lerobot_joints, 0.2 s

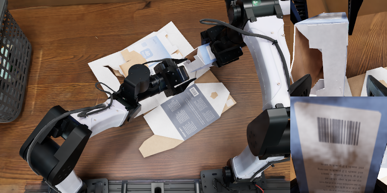R joints 0 101 99 -79 -16 69, 361 -205 208, 16 26 -95, -91 -33 -24, 61. L joints -41 106 50 45 24 23, 328 -136 176, 40 -90 -17, -89 -33 -31, 60. Camera 9 -30 870, 33 4 -94, -7 -99 -7
{"right_j1.pos": 0.1, "right_j2.pos": 101.0, "right_j3.pos": 98.8, "right_j4.pos": -79.5, "right_j5.pos": -15.6, "right_j6.pos": 68.7, "right_grip.pos": 60, "left_j1.pos": -41.5, "left_j2.pos": 105.8, "left_j3.pos": 49.8, "left_j4.pos": 44.6, "left_j5.pos": 24.1, "left_j6.pos": 23.5, "left_grip.pos": 59}

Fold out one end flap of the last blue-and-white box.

{"right_j1.pos": 0.1, "right_j2.pos": 101.0, "right_j3.pos": 98.8, "right_j4.pos": -79.5, "right_j5.pos": -15.6, "right_j6.pos": 68.7, "right_grip.pos": 19, "left_j1.pos": -41.5, "left_j2.pos": 107.9, "left_j3.pos": 52.5, "left_j4.pos": 42.9, "left_j5.pos": 23.6, "left_j6.pos": 23.7, "left_grip.pos": 59}
